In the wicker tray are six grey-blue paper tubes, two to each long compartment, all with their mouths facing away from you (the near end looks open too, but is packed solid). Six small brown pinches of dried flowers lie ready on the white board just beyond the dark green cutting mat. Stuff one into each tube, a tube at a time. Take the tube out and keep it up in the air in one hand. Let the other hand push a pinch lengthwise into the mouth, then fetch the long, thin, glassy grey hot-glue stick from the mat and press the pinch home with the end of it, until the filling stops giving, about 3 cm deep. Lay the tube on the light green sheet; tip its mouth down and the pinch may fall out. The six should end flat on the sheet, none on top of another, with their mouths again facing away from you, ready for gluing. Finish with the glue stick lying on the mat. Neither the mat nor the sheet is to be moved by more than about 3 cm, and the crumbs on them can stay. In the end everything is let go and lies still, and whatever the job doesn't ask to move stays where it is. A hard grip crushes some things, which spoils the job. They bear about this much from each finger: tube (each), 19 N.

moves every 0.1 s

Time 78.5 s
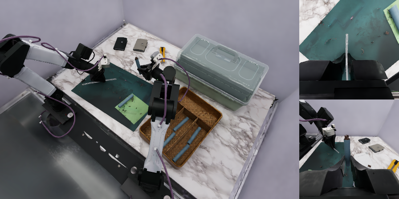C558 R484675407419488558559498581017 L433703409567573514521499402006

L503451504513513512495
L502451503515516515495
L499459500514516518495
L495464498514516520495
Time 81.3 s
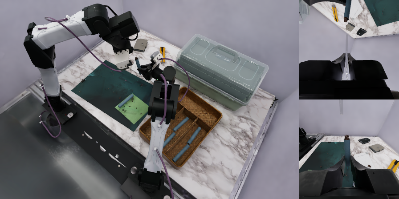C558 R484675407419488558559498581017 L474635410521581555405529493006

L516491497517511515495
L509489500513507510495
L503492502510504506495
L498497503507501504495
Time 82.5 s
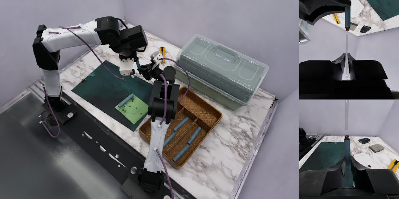C558 R484675407419488558559498581017 L479641409517578560402519504006

L495491500505499500495
L494487501505499499495
L494487501505499499495
L494488501505499500495
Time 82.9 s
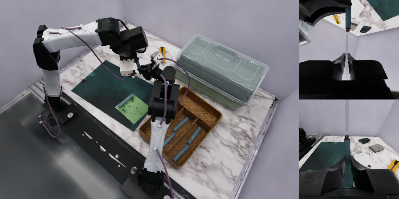C558 R484675407419488558559498581017 L480641409517577561402519504006

L494488501504499500495
L494489500503499499495
L494492500
L495495500
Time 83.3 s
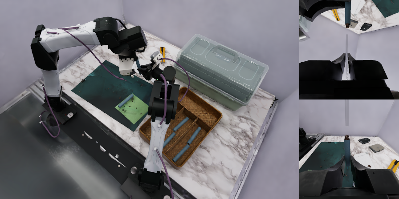C558 R484675407419488558559498581017 L479638409518575564402520505006

L497499500
L499503500
L501505500
L501505500
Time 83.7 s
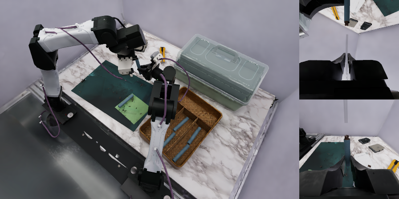C558 R484675407419488558559498581017 L478637409518575564402520505006

L502504500
L502504500
L502504500
L502504500
L502504500
L502504500
L502504500
L502504500
L502503500
L502503500
L501502500
hold
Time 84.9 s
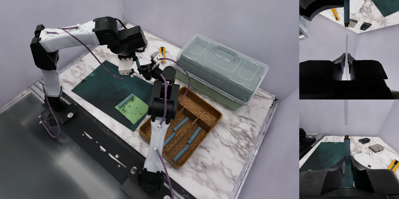C558 R484675407419488558559498581017 L478638409517575564402519504006

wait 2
L501502499
L502505499
L503508499
L503509499
L503508498
L504508498
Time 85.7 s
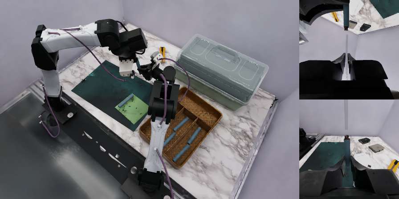C558 R484675407419488558559498581017 L478641409516575564402518504006

L503505498
L503503498
L502500498
L502499498
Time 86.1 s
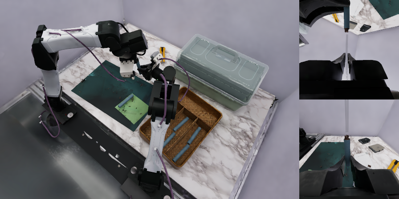C558 R484675407419488558559498581017 L479642409517575564402519504006

L501500498
L501500498
L501499498
L501498498
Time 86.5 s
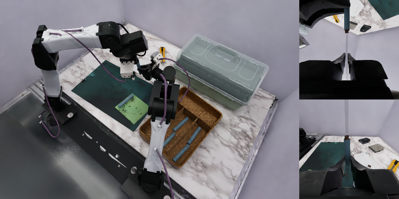C558 R484675407419488558559498581017 L479643409517575564402518504006

L500497499
L500497500
L499497501
L499497501
L499497501
L499498501
L499498500
L499498500
L499498501
L499498501
L499498500
L499498500
L499498500
L499498500
L499498500
L499498500
hold
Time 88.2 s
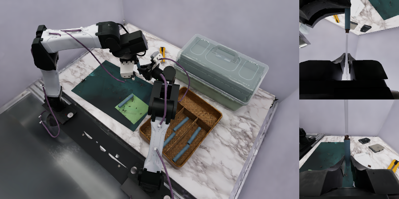C558 R484675407419488558559498581017 L479642408518575564402519504006

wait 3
L500501500
L500502500
L501504500
L501506500
L501508500
L502508500
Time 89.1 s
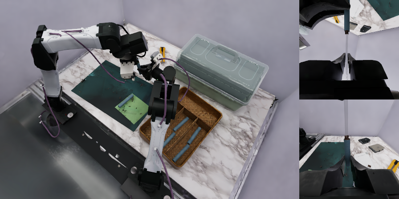C558 R484675407419488558559498581017 L479644408517575563402519504006

L502507500
L503506500
L502505500
L502503500
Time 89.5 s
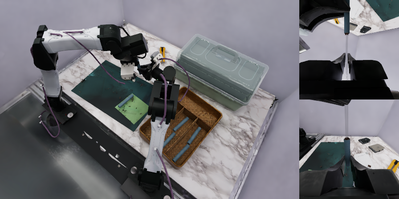C558 R484675407419488558559498581017 L480646408517575563402519504006

L501502500
hold
hold
hold
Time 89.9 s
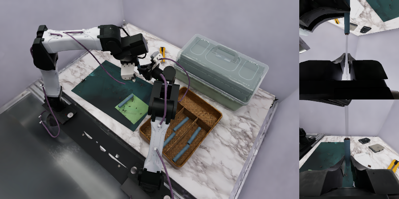C558 R484675407419488558559498581017 L480646408517575563402519504006

L501501500
L501502500
L502504499
L502506499
